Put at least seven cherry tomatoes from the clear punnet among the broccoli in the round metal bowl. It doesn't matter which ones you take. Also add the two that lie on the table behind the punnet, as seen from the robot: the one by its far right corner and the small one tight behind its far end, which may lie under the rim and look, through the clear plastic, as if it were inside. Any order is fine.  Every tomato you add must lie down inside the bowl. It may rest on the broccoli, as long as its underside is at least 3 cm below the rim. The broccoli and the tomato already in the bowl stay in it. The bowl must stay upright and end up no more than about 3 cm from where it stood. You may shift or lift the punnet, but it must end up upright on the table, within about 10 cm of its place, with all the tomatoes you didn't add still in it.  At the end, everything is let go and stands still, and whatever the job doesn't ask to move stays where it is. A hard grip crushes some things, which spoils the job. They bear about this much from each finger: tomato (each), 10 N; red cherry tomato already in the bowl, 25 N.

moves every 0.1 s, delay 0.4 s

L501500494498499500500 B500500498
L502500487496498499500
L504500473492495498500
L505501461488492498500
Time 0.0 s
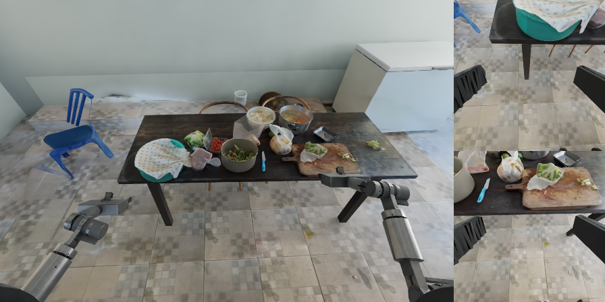C545 R628705417499568573600501501096e635666281 L375722393502570572600497500096e370669256 E500545

L508500450485490497500
L510499441482488496500
L510500438481488495500
L510499438481488495500
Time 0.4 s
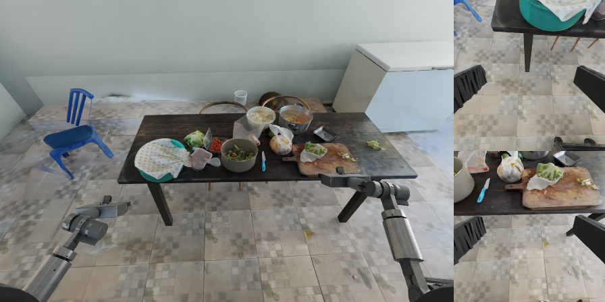C545 R628705417499568573600501501096e635666281 L376723382498578562600496509096e374669253 E500545

L510499441482488496500
L510499444484489497500
L508500454486491497500
L506500464489493497500
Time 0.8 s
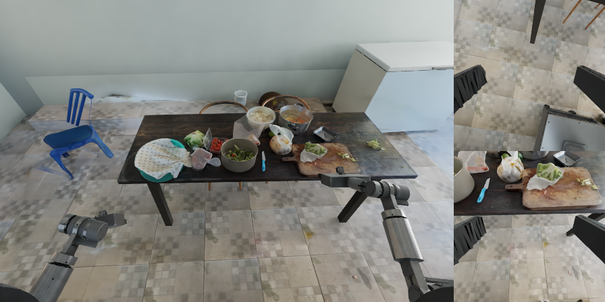C545 R628705417499568573600501501096e635666281 L379723354494593535596495529096e383669248 E500545

L504499477493495498500
L503500486496497499500
L502500494
hold
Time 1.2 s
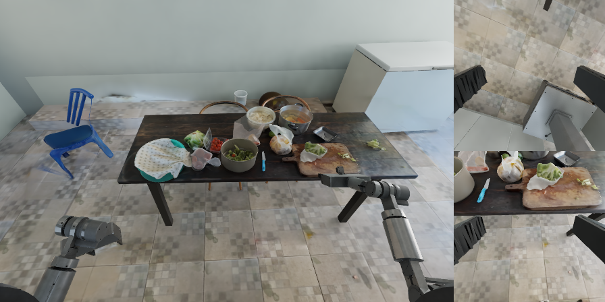C545 R628705417499568573600501501096e635666281 L383723333495599513590499543096e390668246 E500545

hold
hold
B505499498
B510499496
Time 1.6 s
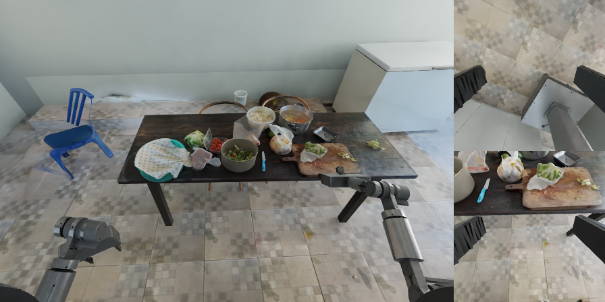C545 R628705417499568573600501501096e635666281 L383723329496599509589500545096e392668245 E500545

B515498494
B519498493
B520498492
B521497491
B521497491
B521497491
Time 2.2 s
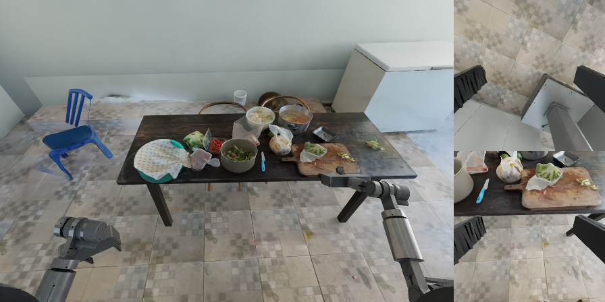C545 R625710412499568573600501501096e633671277 L381728324496599509589500546096e390673239 E500545

B522497491
B522497491
B522497491
B522497491
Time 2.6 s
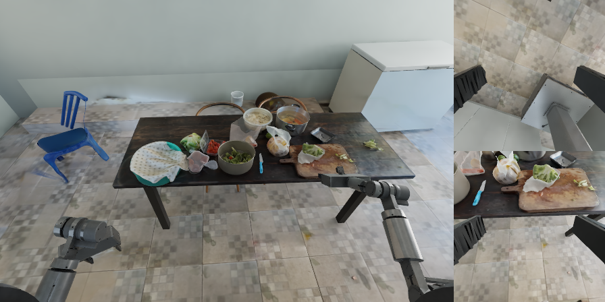C545 R625708416500568573600501500096e630669280 L379726331496599509590500545096e387671246 E500545

B522497491
B522497491
B521497491
B521497491
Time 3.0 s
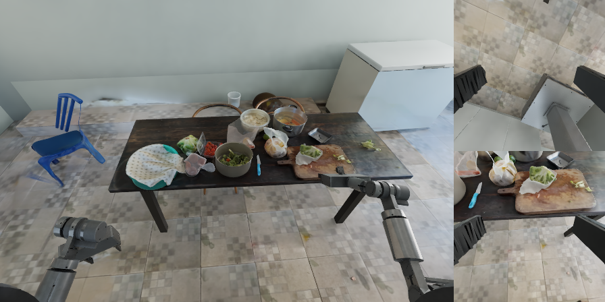C545 R625707415500568573600501500096e630668279 L379725330496599509590500545096e387670246 E500545

B521497491
B522497491
B522497491
B522496491
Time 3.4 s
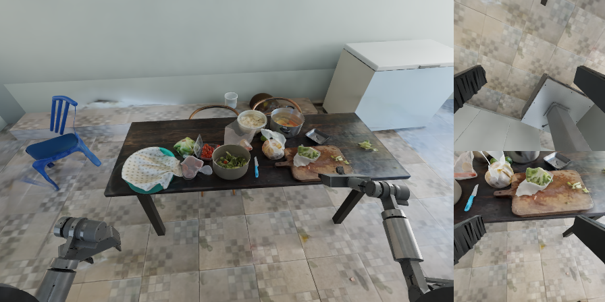C544 R623704420499568573600501500096e629665285 L378721335496599509589500545096e386667250 E500545

B522496491
B522496491
B522497490
B522497490
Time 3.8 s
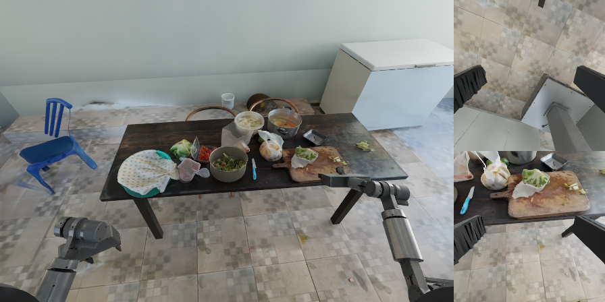C545 R625709413499568573600501500096e631670278 L380726327496599509589500545096e389672243 E500545

B521497490
B521497491
B521497491
B522497491
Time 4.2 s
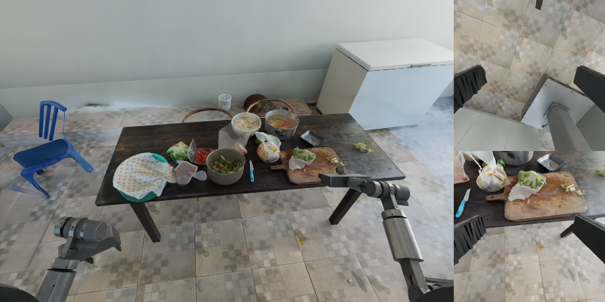C545 R627708416499568573600501501096e633669280 L382725329496599509589500545096e391671244 E500545

B522497491
B522497491
B522497491
B522497491
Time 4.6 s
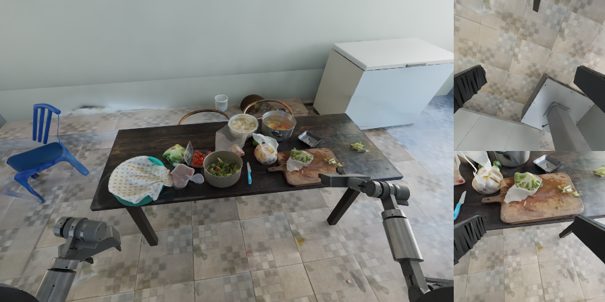C545 R628705418499568573600501501096e635666282 L383723331496599509589500545096e392668247 E500545

B522497491
B522497491
B522497491
B522497491
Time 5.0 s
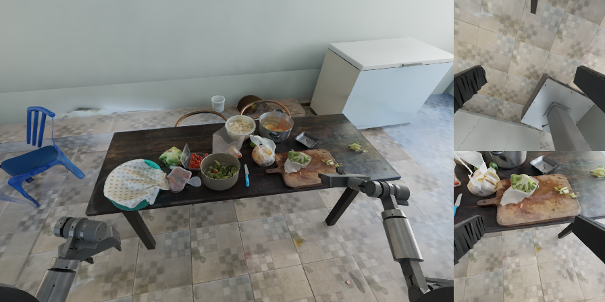C546 R625711414499568573600501501096e632672279 L381729327496599509589500545096e389674243 E500545

B521497490
B521497491
B521497491
B522497491
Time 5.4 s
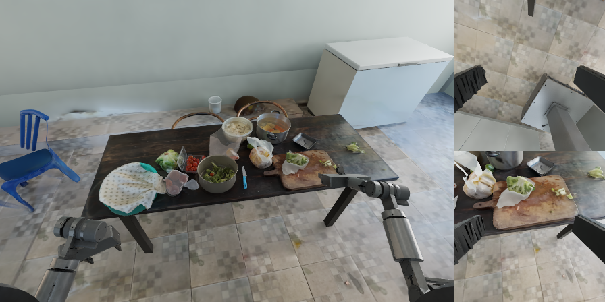C545 R625710413500568573600501500096e630671277 L380727329496599509590500544096e387673244 E500545

B522497491
B522497491
B522497491
B522497490
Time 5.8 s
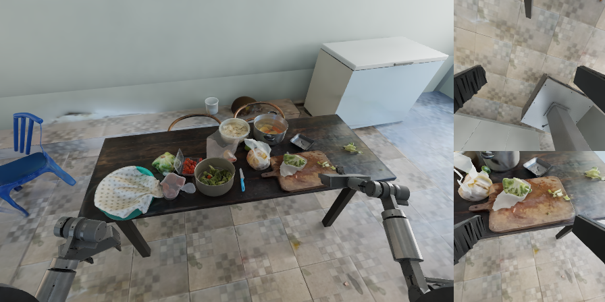C545 R626706416500568573600501500096e631667281 L381724332496599509590500544096e388669247 E500545

B522497490
B522497491
B522497491
B522497491
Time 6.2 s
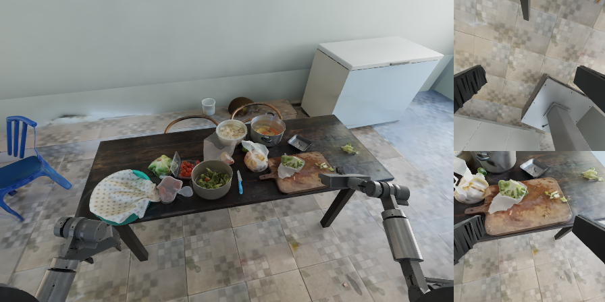C545 R626705414500568573600501500096e631666278 L381722328496599509589500545096e388668244 E500545

B522497491
B522497491
B521497491
B521498491
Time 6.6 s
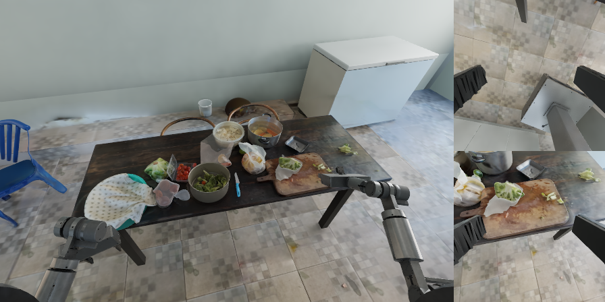C545 R626708416499568573600501500096e632670280 L381726329496599509589500545096e389671245 E500545

B521498491
B522498491
B522497491
B522497491
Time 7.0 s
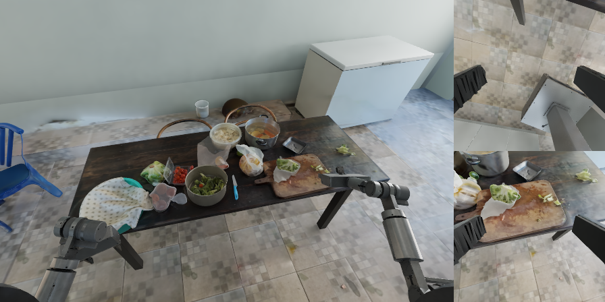C545 R626709415500568573600501500096e631670279 L381726330496599509590500544096e388672246 E500545

B522497490
B522497490
B522497491
B522497491
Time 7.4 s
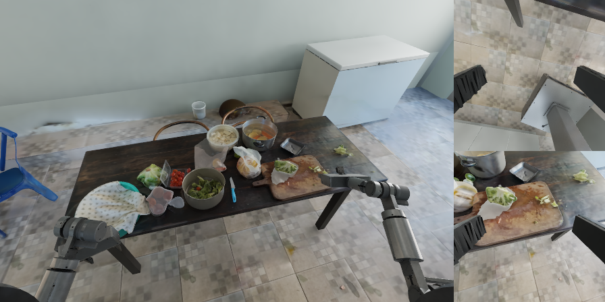C545 R625708416499568573600501500096e630669280 L380725330496599509589500545096e388671246 E500545

B522497491
B522497491
B522497491
B522497491
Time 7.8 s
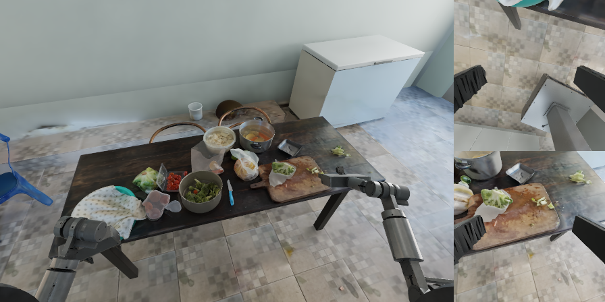C546 R625711414500568573600501500096e630672278 L380729330496599509590500544096e387674245 E500545

B522497491
B522498491
B522498490
B522498491
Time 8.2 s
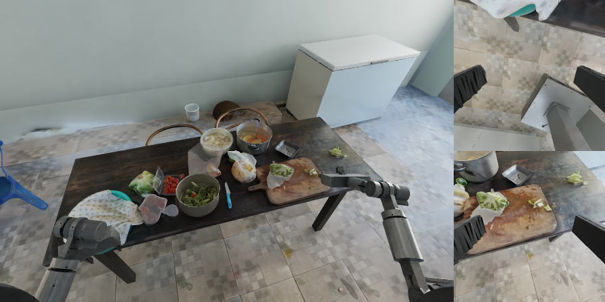C545 R624704419498568573600501501096e632665283 L380721330496599509589500546096e389667246 E500545

B522497491
B522497490
B521497491
B521497491
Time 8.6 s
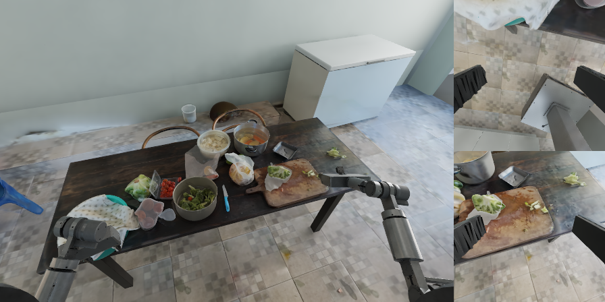C544 R623710413501568573600501498096e627671277 L377727332496599509590500543096e384673247 E500545

B521497491
B522497491
B522497491
B522498490
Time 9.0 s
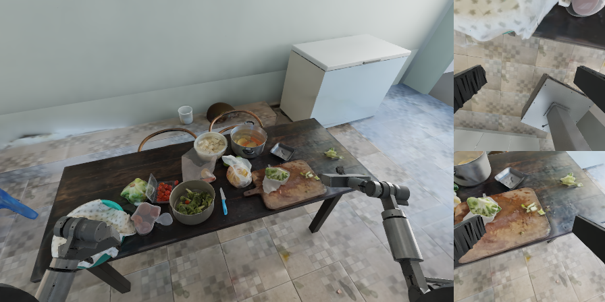C545 R626708414500568573600501500096e632669278 L381725329496599509589500545096e389671244 E500545

B522498491
B522498491
B522497491
B522497491
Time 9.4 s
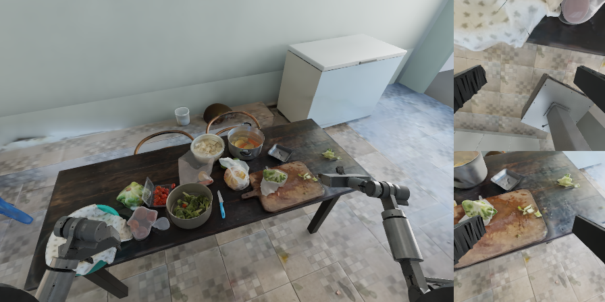C545 R627708417500568573600501500096e633669281 L382726331496599509589500545096e390671247 E500545

B522497491
B522497491
B522498490
B522498490
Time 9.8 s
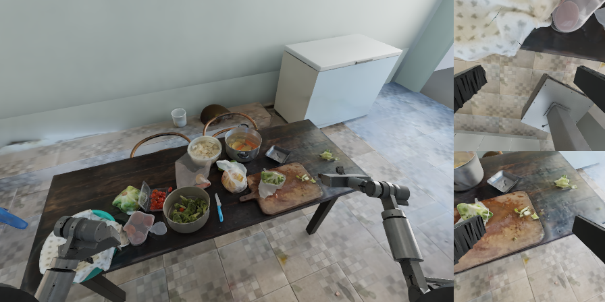C545 R624707414500568573600501499096e628668278 L378724330496599509590500544096e385670246 E500545

B522498490
B522497491
B522497491
B522497491
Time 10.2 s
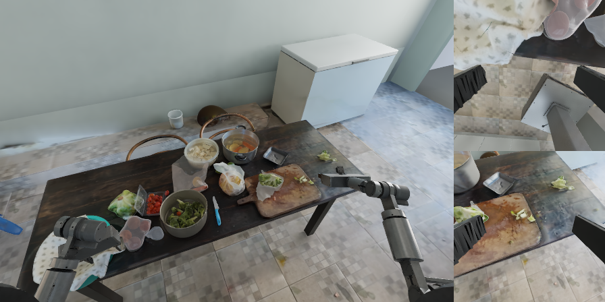C545 R625708414500568573600501499096e629669279 L379726331496599509590500544096e386671246 E500545

B522497491
B522498491
B522498491
B522498491
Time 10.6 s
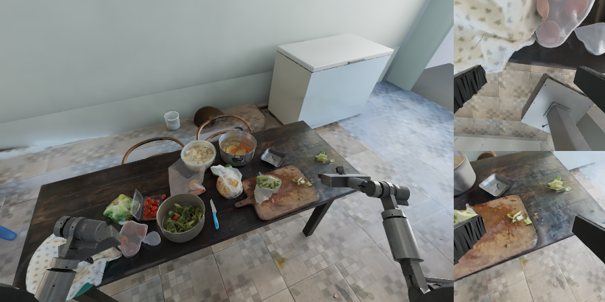C546 R625709412500568573600501499096e630670276 L379727327496599509590500544096e387672243 E500545

B522498491
B522497491
B522497491
B522497490
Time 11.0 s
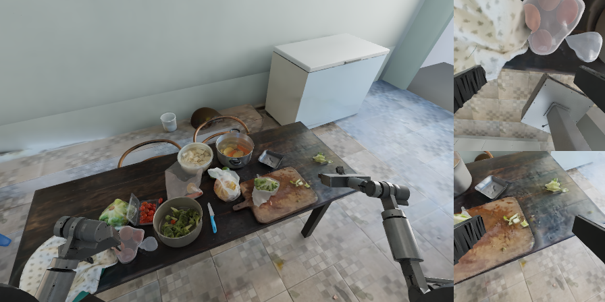C545 R625709414500568573600501499096e630670278 L380726330496599509590500544096e387672245 E500545

B522497490
B522498491
B522498491
B522498491
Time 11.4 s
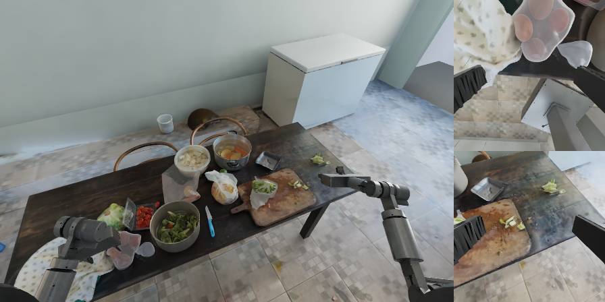C545 R626706413499568573600501500096e632667277 L381724327496599509589500545096e389669243 E500545

B522498491
B522497491
B522497491
B522497491
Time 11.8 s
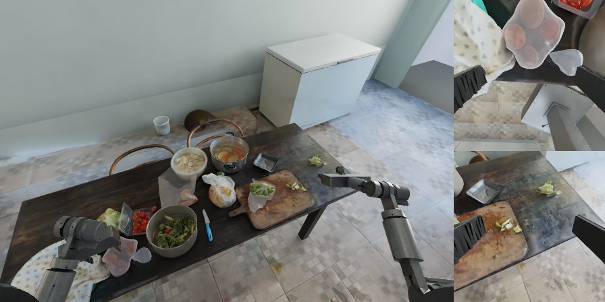C546 R624709413500568573600501499096e628670277 L378726329496599509590500544096e385672245 E500545

B522498491
B522498490
B522498490
B522498491
